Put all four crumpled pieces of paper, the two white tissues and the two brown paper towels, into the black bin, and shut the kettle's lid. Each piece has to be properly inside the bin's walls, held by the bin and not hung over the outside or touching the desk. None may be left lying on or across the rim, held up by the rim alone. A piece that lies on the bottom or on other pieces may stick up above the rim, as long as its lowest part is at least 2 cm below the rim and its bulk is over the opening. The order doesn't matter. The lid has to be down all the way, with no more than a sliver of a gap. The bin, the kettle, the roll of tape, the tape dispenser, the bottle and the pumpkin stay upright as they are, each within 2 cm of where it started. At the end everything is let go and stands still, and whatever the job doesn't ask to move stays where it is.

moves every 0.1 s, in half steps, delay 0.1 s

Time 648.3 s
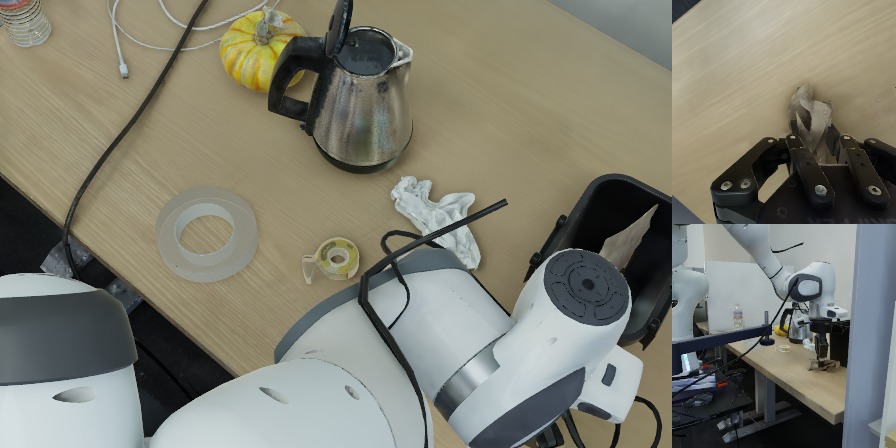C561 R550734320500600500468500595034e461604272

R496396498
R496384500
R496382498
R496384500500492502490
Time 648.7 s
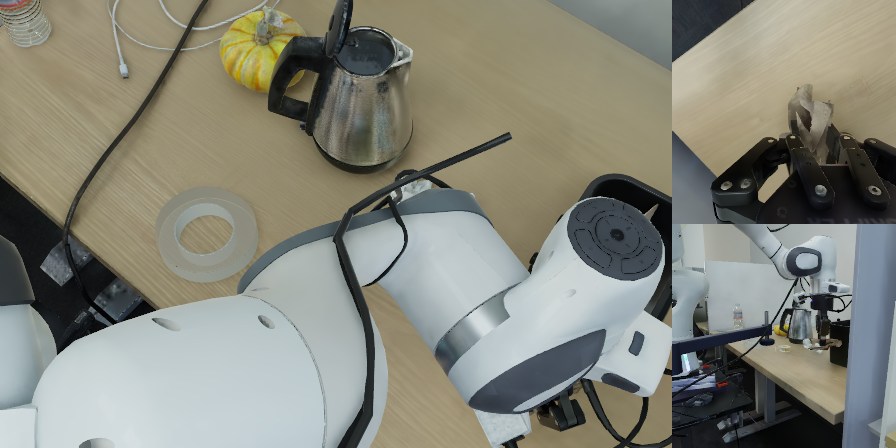C561 R550713320501600500468500595034e451596275

R496384500500486502490e454478500
R504406510502480502490e477494489
R513426517502478502490
R530462543502472502490
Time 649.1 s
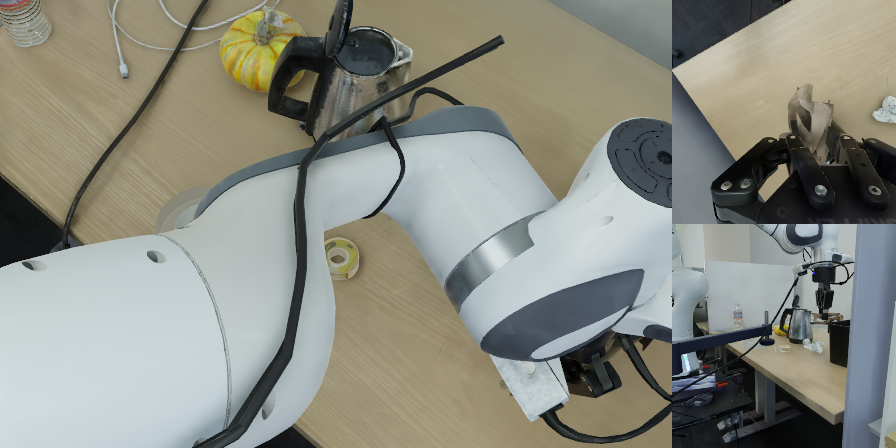C561 R551692321501600500458500591034e444592277

R543476560500468502490
R559496577500462502490
R570504581500458502490
R574508581500462500490
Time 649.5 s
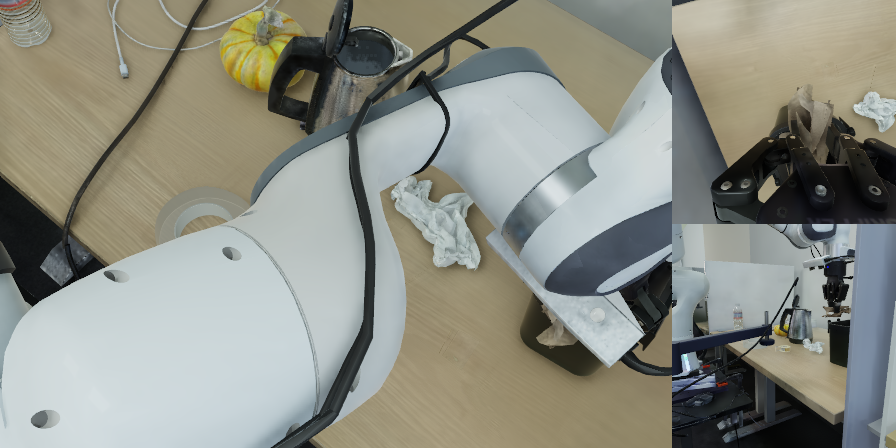C561 R558688332500600501439500579033e453596277

R570506579498466500490
R555500558498476500490
R542500544498486502490
R523498515
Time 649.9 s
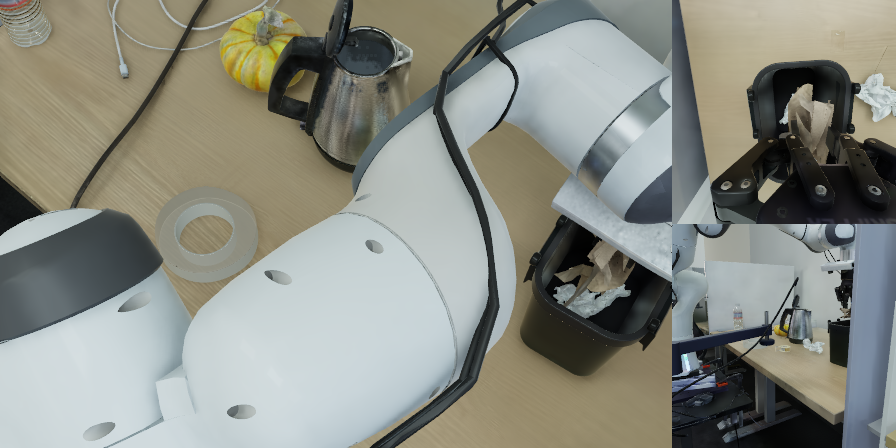C561 R572690350500600500421500561033e471609284

R508498502
R500498494
R498498496
hold
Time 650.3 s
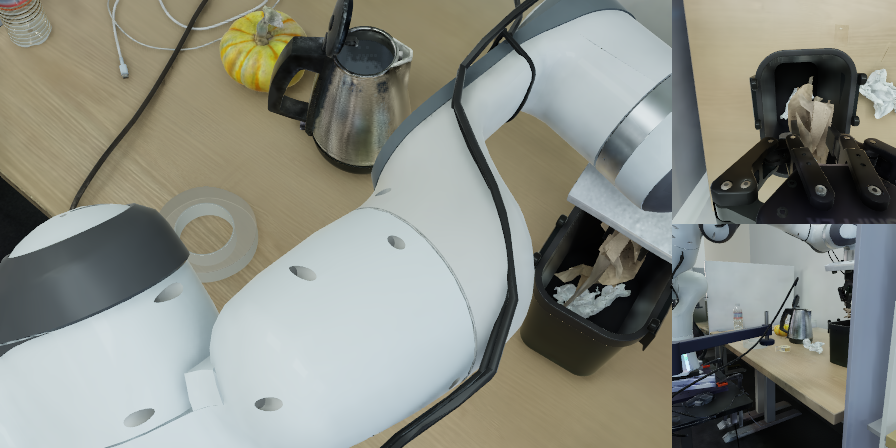C561 R574690351500600500420500560033e473611286

hold
hold
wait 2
R500524502
R500548502500498500490
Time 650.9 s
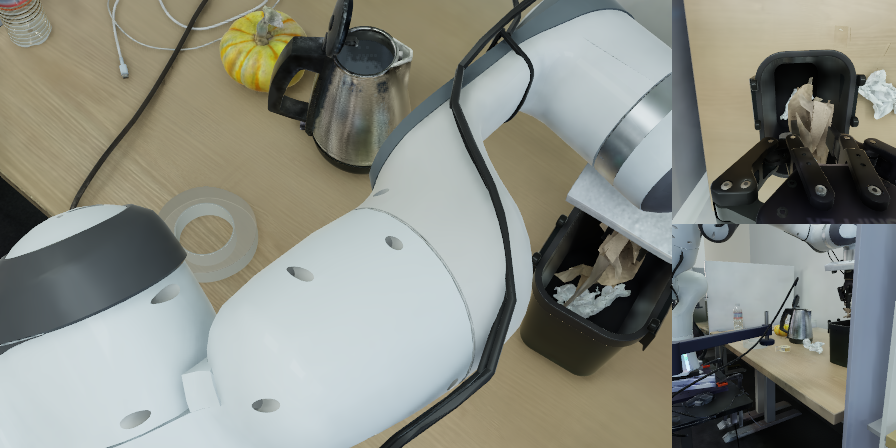C561 R574690351500600500420500560033e473611285

R502566504
R504566502
R504554502
R502550502
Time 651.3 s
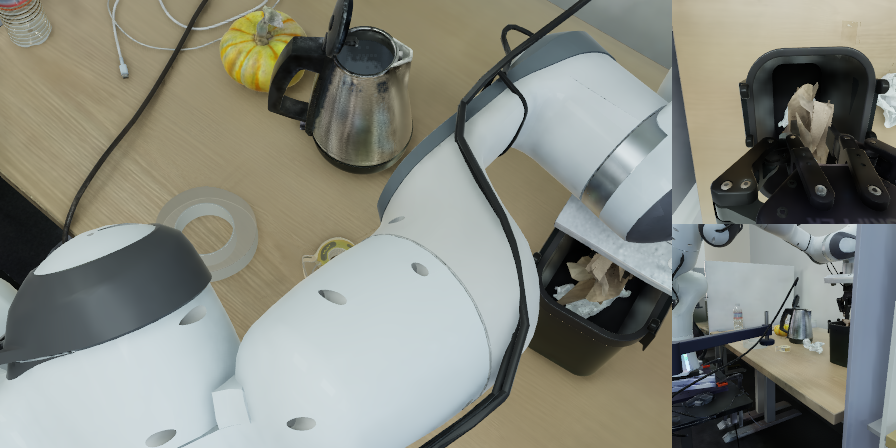C561 R573702351499600500419500559033e475614284

R502540500
R502534500
R504524500
R502520502
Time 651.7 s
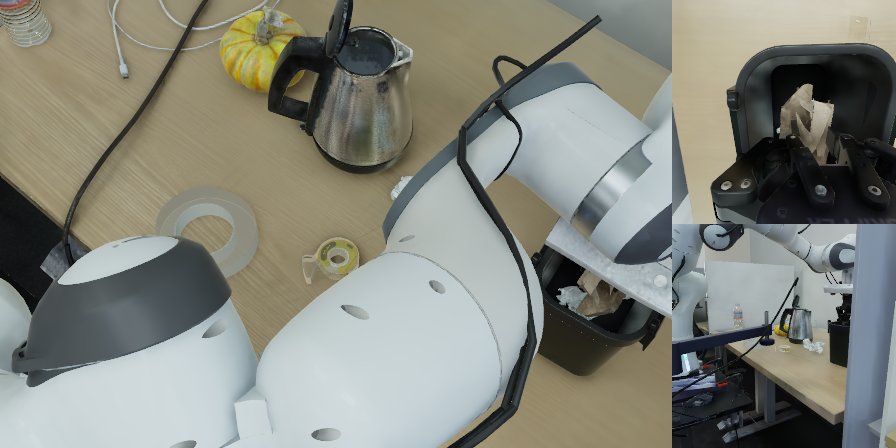C561 R573709351499600500419500559033e477617284

R502510502500500500514
R502502500500500500513
R504498500500500498513
R502498500500500500507
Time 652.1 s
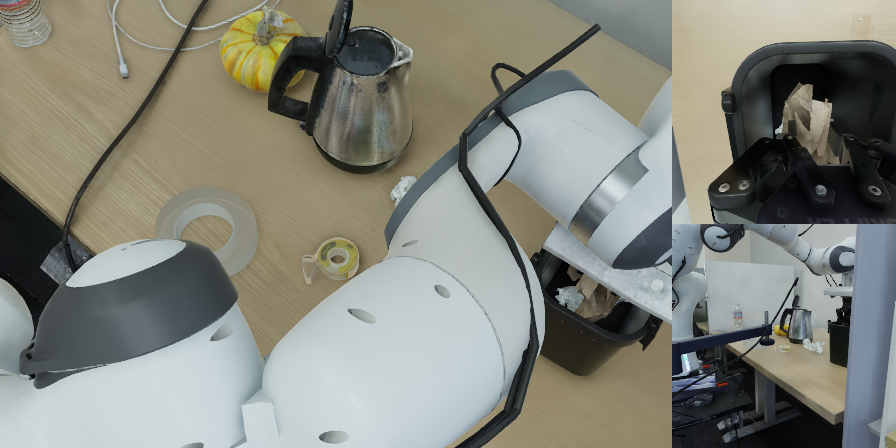C561 R574712351500600500419500559043e478618284

hold
hold
hold
hold
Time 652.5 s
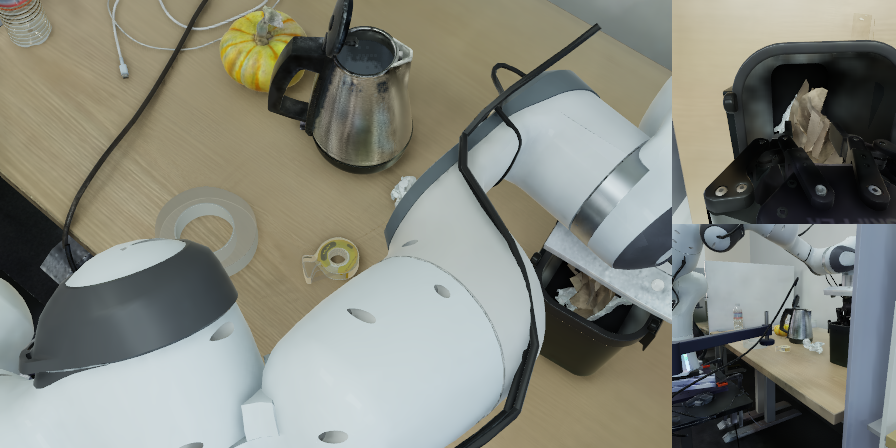C561 R574711351500600500419500559047e477618284

hold
hold
hold
hold
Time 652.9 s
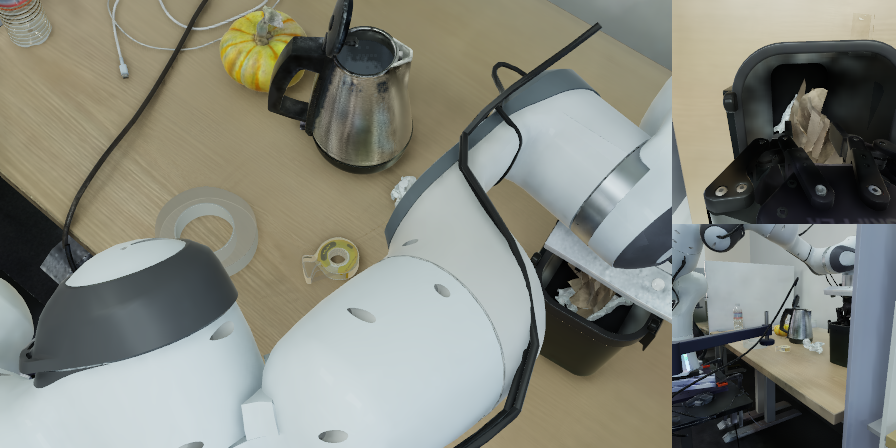C561 R574711351500600500419500559047e477617284

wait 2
R500478500
R500454500
R498418500500496500500
R494400500500490500500
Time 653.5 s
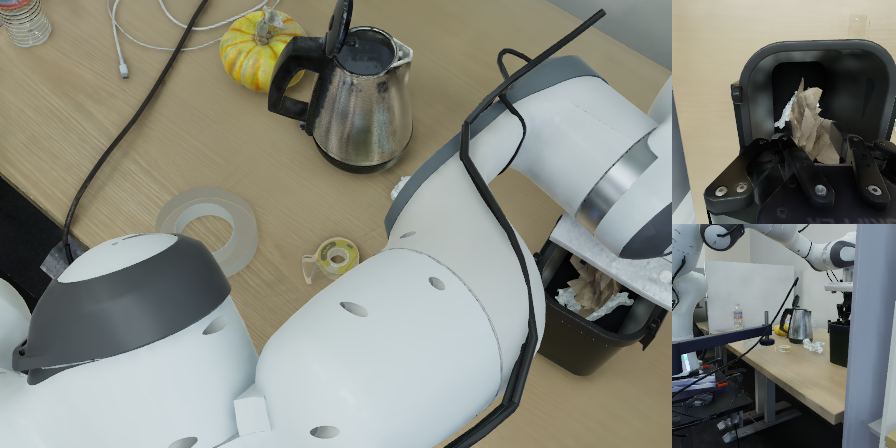C561 R574708351500600500419499559047e477617284

R482410507500482500500
R473428515500478500500
R455462530500476500509
R445478534500472500509
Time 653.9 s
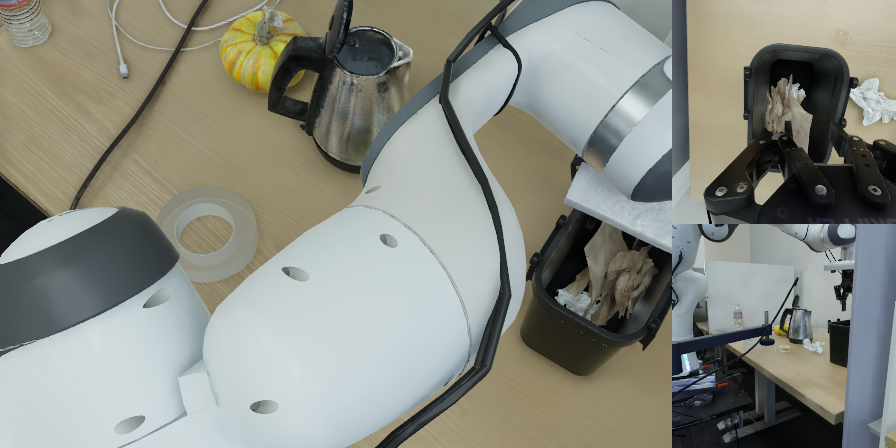C561 R571689354500600500413500549047e472611285

R426508547500462500520
R418524556500456498513
R414546558500452498520e495500476
R420552554500450498510e503510478
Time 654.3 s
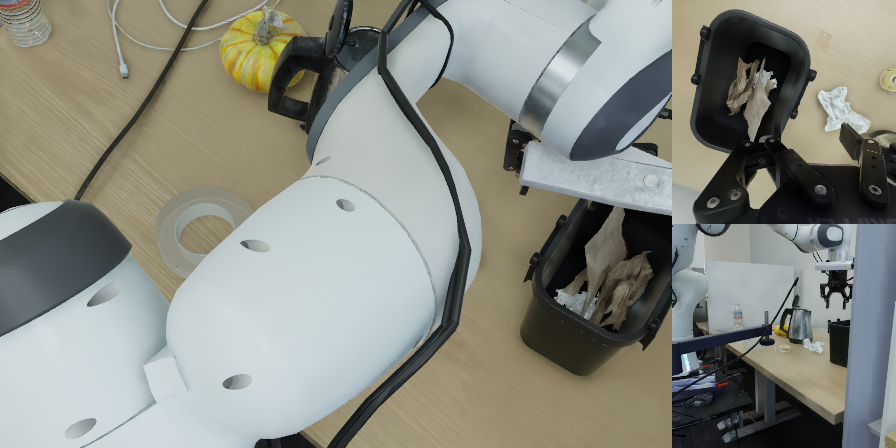C561 R557689364499600500403499524068e469607284

R428564549502450500510
R432572547502452498500
R442580543500460498500
R455584534500466498500
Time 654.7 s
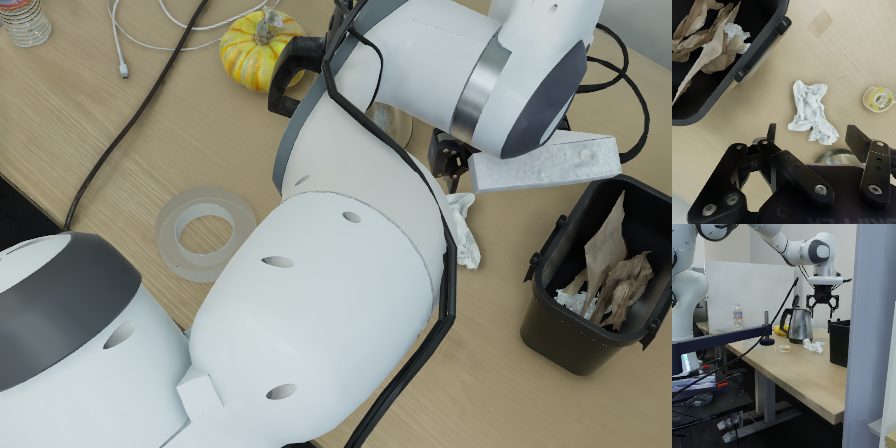C561 R540703376499600500401499483078e471610281

R481572517500478498500
R492558508502486498500
R500526500500494498500
R498508502
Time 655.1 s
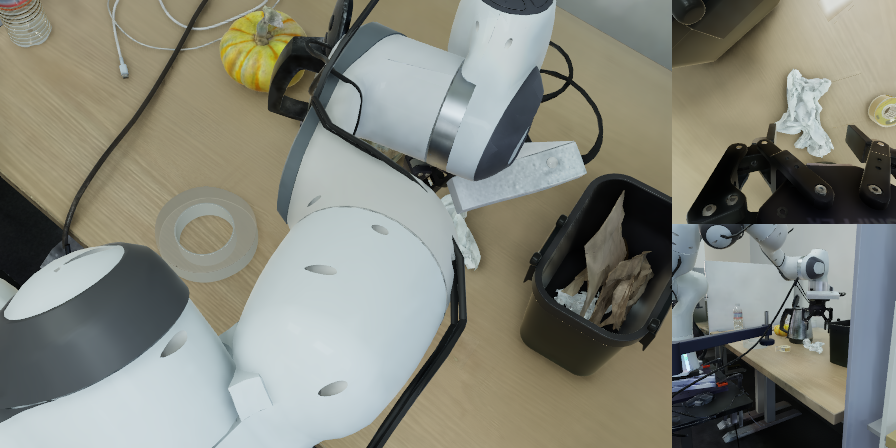C561 R535716379500600500405500469079e475614282

hold
hold
hold
hold
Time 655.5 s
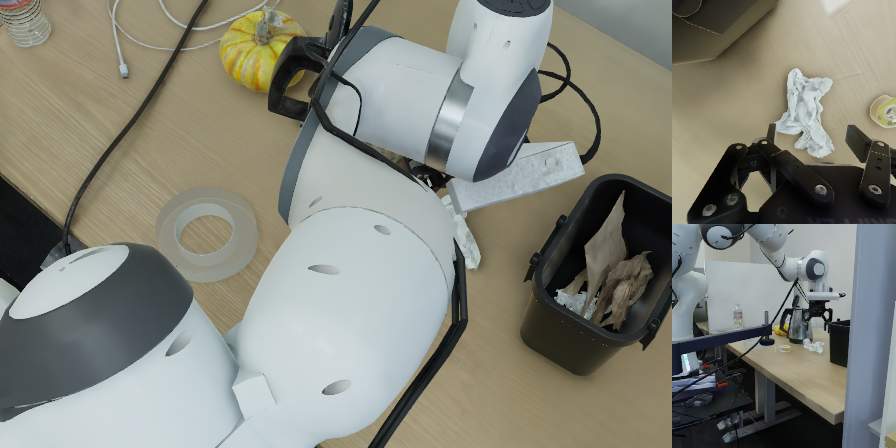C561 R535717380500600500405500468079e475615282

R498520500500504500500
R494540500500506500500
R494560504502506500500
R496564506502506500500
R500556504
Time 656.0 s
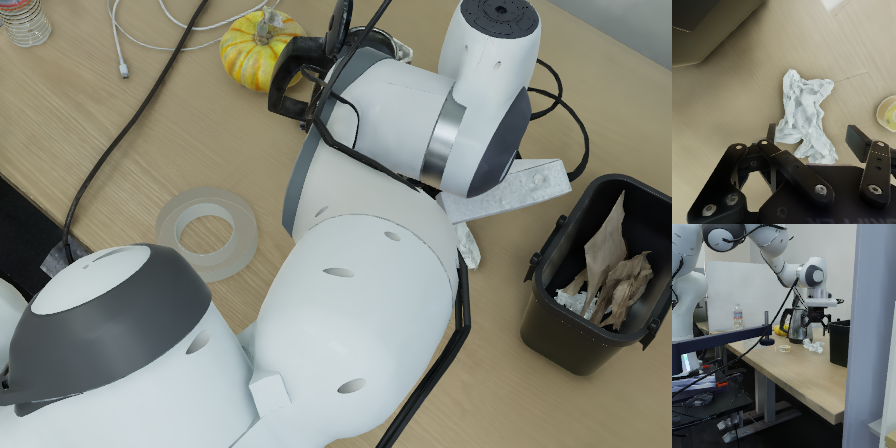C561 R534725380500600500404500472079e477617283

R500550504
R500540504
R502536502
R502526502
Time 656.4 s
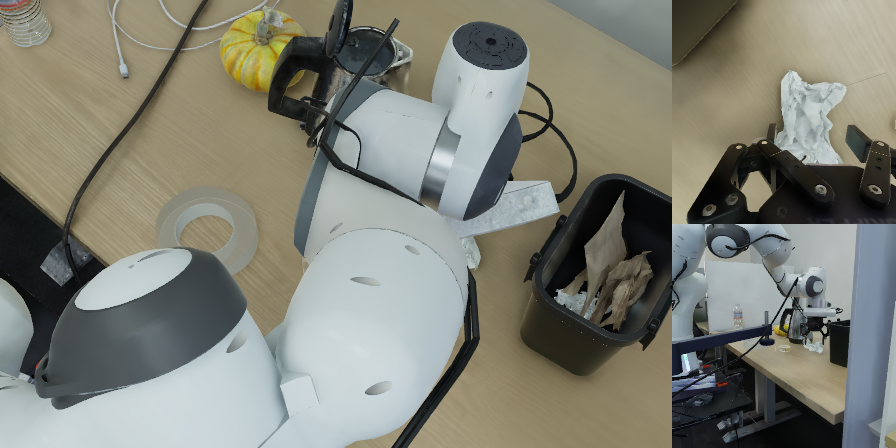C561 R534735380500600500404500473079e480621284

R502520502
R502510502500500500460
R502502502500500500460
R502496502500500500460
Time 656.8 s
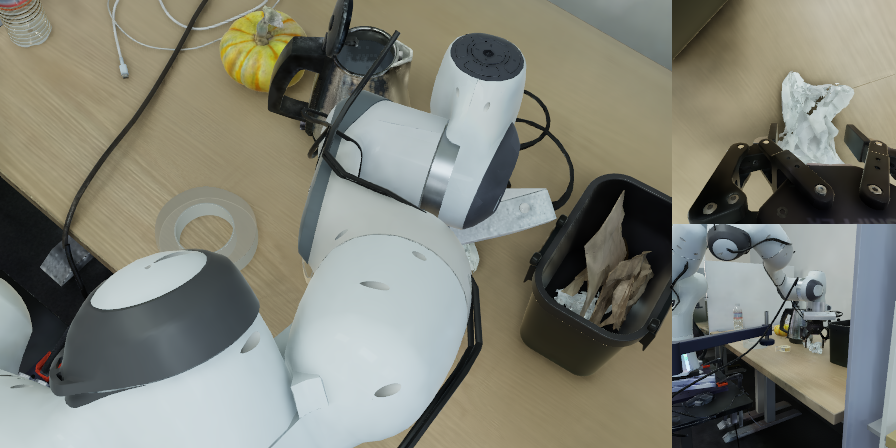C561 R534738380500600500404500473071e481622285

R500492502500500500460
R498496500500500502460
R498500500502500502460
R500500500502500500460
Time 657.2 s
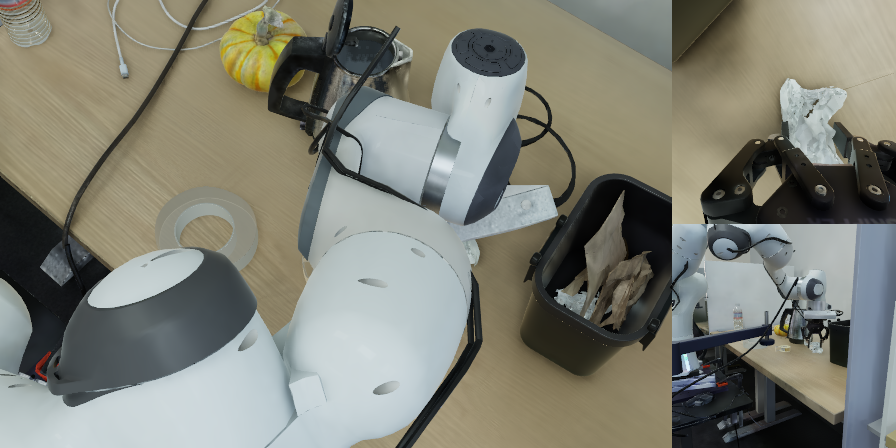C561 R534737380500600500404500473053e481622285

R500500500500500500460
hold
hold
hold
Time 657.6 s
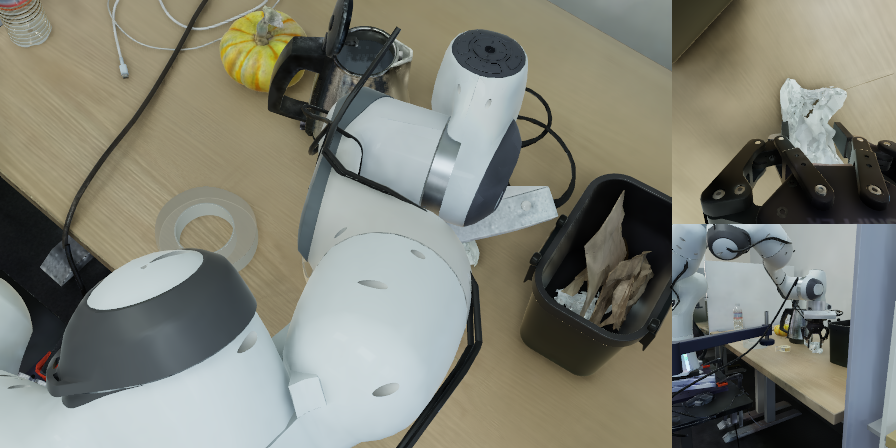C561 R534737380500600500404500473053e480622285

hold
R500474502500502500490
R500448500
R502408496500516500490
R502388492500528500490
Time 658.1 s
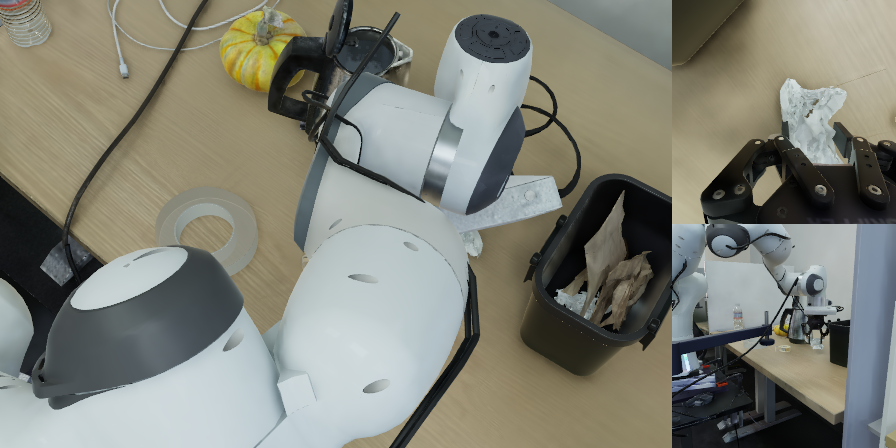C561 R535730380500600500403500476053e478619284

R507380486500538500490
R511380483500546502490
R527386475500552502490
R535390468500554502490
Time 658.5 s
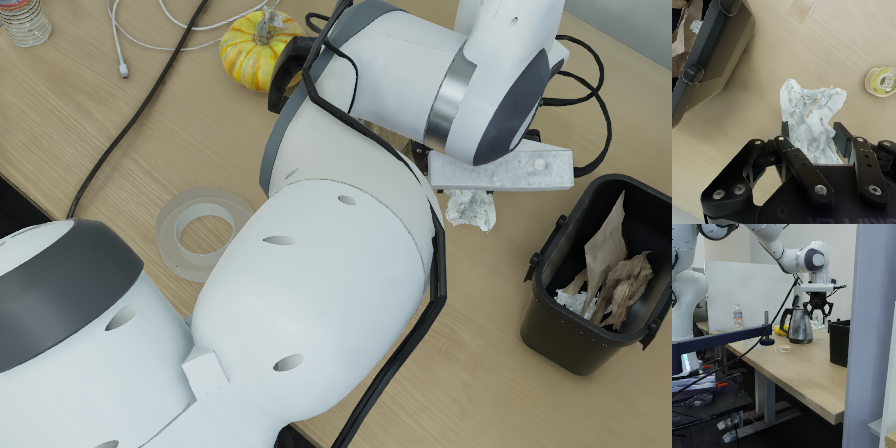C561 R538705378501600501400501507053e470608283

R550408458498552502490e480480499
R562424449500552502490e490492500
R581458438500552502490
R591480432500550500490
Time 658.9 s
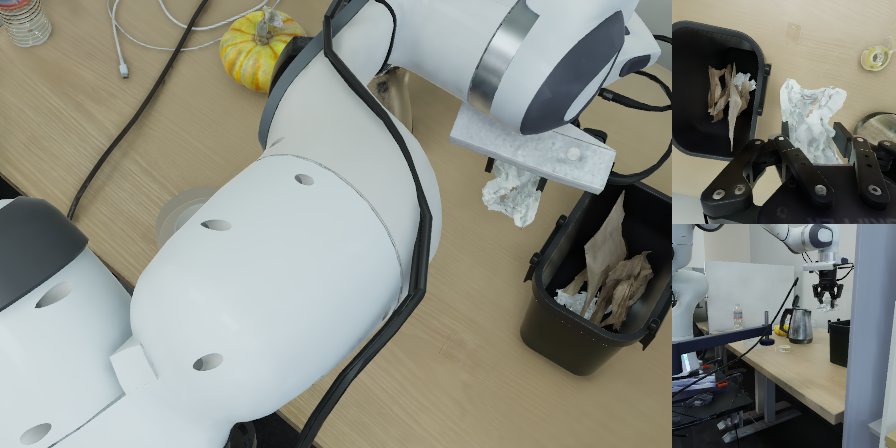C561 R549687368500600500411500545053e466604283

R591506434498544500490
R588518442500538502490
R570524453500526502490
R554520464500516500490
